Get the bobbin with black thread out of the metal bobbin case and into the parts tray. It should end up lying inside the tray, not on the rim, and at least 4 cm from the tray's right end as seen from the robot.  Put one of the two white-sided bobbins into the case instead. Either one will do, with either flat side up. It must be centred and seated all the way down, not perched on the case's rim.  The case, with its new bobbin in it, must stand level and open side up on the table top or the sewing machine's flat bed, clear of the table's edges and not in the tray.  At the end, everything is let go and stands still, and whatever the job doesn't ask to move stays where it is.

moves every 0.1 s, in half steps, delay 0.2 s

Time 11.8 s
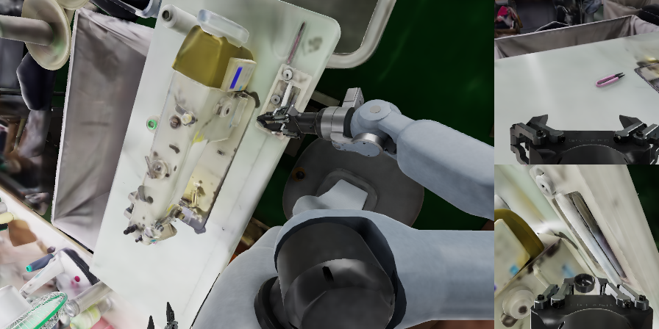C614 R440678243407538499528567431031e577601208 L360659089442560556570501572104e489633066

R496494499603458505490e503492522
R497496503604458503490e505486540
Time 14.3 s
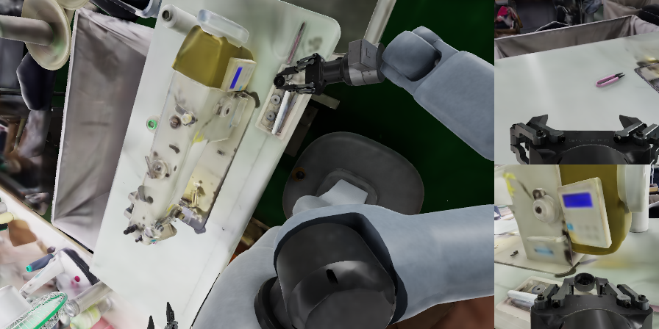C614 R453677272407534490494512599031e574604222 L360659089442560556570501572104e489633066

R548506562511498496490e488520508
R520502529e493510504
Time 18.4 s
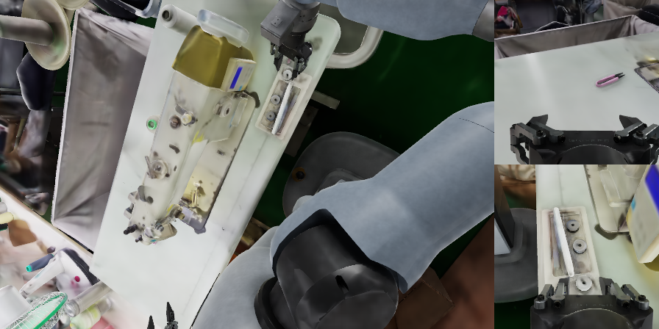C614 R456680273475587459413498549043e554588270 L360659089442560556570501572104e489633066

hold
hold
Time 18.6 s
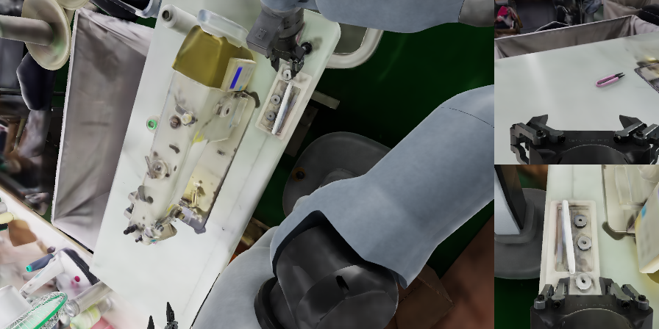C614 R456679273483591463409500541043e551585275 L360659089442560556570501572104e489633066

hold
hold
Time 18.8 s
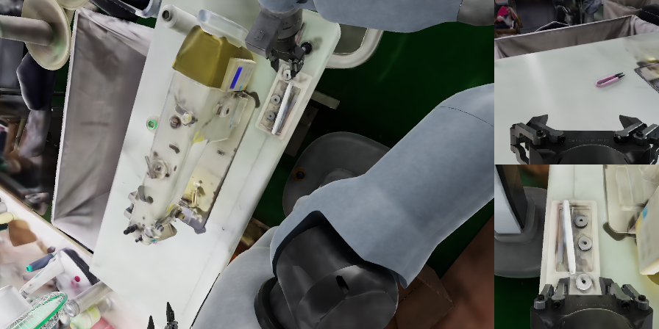C614 R456679273483591463409500541043e550584275 L360659089442560556570501572104e489633066

R503510501500500500495
R501518502500500500495
R501520504
R500512506
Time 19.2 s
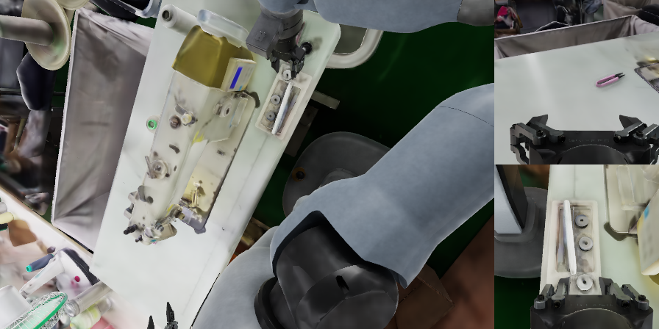C614 R456680273483591462409500541041e550584275 L360659089442560556570501572104e489633066

R497508505e491482511
R497508505e489480512
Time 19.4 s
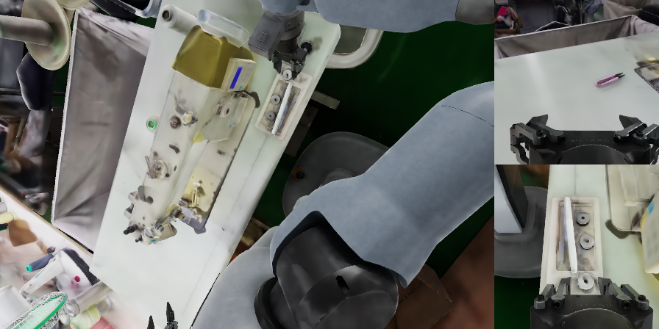C614 R456682273484591462409500541039e550584276 L360659089442560556570501572104e489633066

R501508504
R501510502
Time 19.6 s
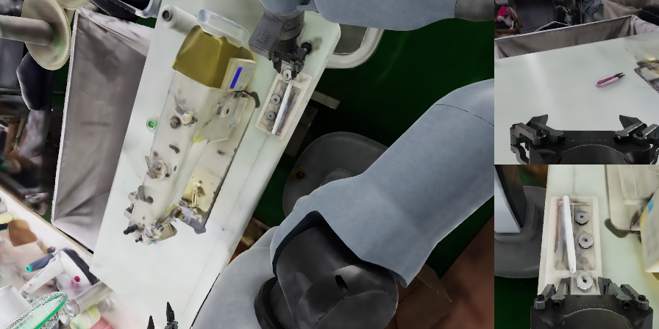C614 R456683273483591463409500541039e549582277 L360659089442560556570501572104e489633066

R499506503500500500494
R501502502500500500494
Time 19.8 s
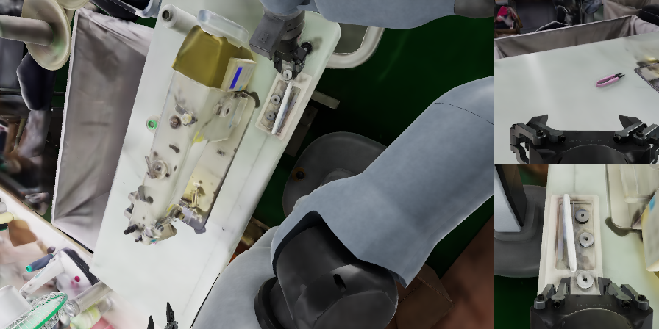C614 R456683273483591463409500541039e549581277 L360659089442560556570501572104e489633066

R499500503500500500488
R499500503500500500488
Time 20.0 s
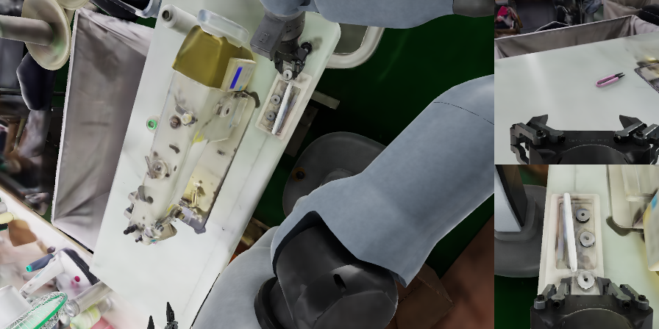C614 R456684273484591462409500541036e548581278 L360659089442560556570501572104e489633066

R499500503500500500488
R499500503500500500492
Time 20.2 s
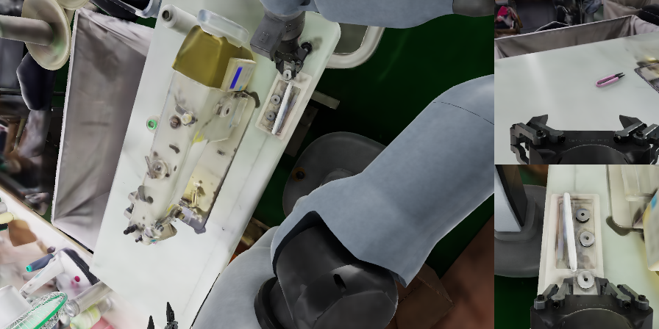C614 R456684273484591462409500541029e548581278 L360659089442560556570501572104e489633066

R500500500500500500494
R500500500500500500495
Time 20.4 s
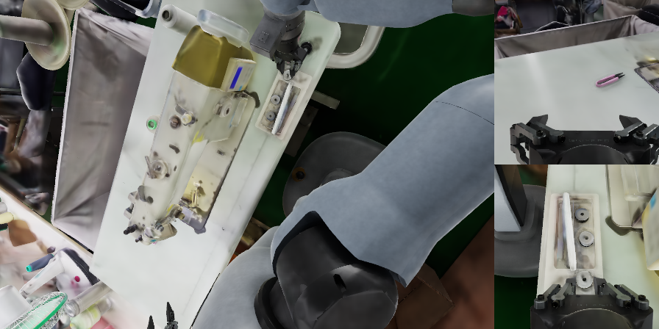C614 R456684273484591463409500541025e548581278 L360659089442560556570501572104e489633066

R500500500500500500495
R500488500500500500505
R500476500
R497470499
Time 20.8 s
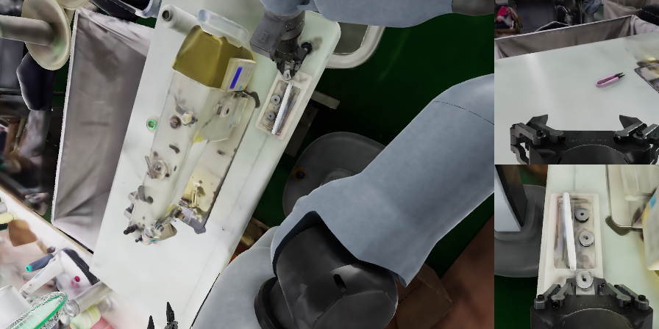C614 R456684273484591462409500541025e548581278 L360659089442560556570501572104e489633066

R499470498
R499478498
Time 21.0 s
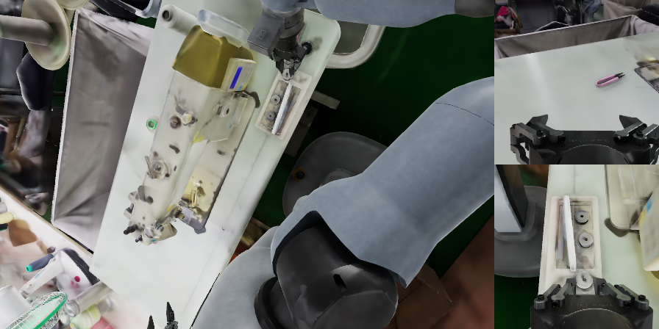C614 R456681274484591462409501541025e549582277 L360659089442560556570501572104e489633066

R499492498e502490499
Re499488503
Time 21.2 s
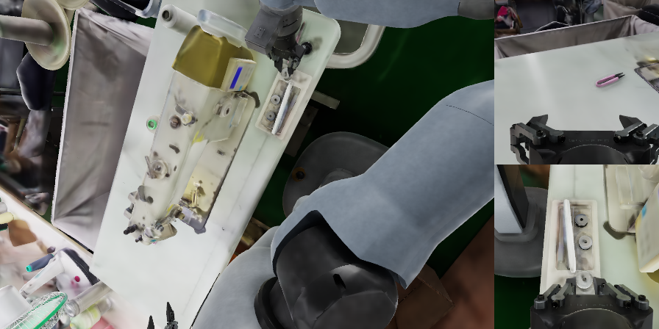C614 R456678274484591462409500541025e550582276 L360659089442560556570501572104e489633066

hold
hold
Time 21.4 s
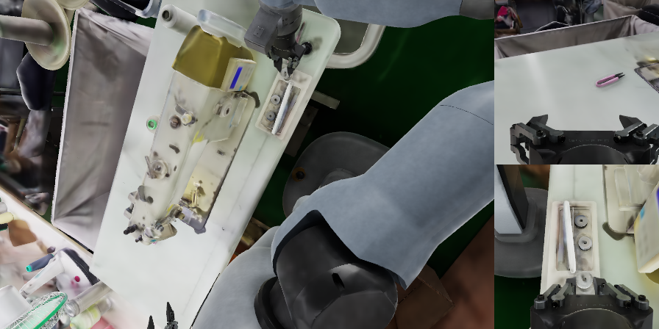C614 R456678274484591462409500541025e550582276 L360659089442560556570501572104e489633066

hold
hold
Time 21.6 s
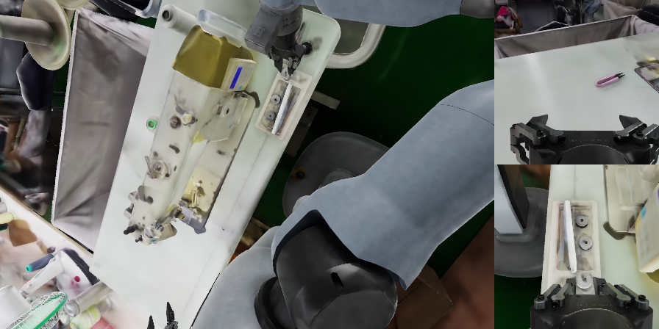C614 R456678273484591462409501541025e550581276 L360659089442560556570501572104e489633066

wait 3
R512502517507506496500e508498493
R541506560525518487500e525494479
R567504593537530479500e538488468
R562496578530526483500e533486472
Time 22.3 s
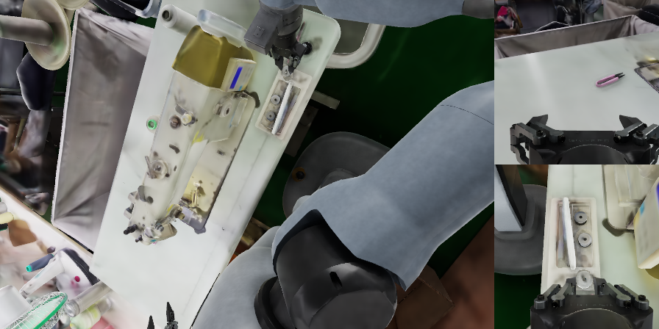C614 R458678277485593468410501544025e551581275 L360659089442560556570501572104e489633066

R531494534515512493500e516492486
R510498505
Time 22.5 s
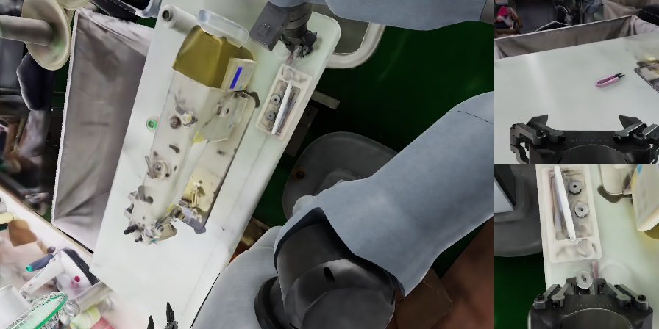C614 R465678286489598482415500553025e554580273 L360659089442560556570501572104e489633066

hold
hold
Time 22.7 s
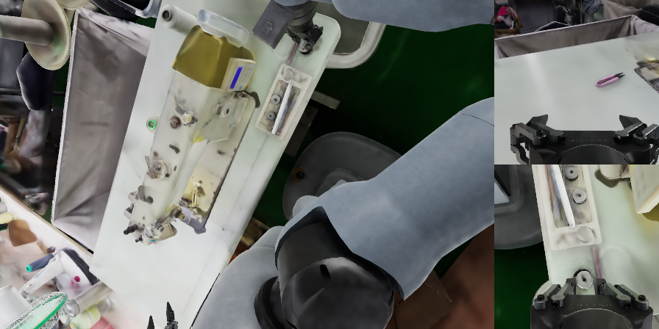C614 R467678289490598486417500556025e556579271 L360659089442560556570501572104e489633066

hold
hold
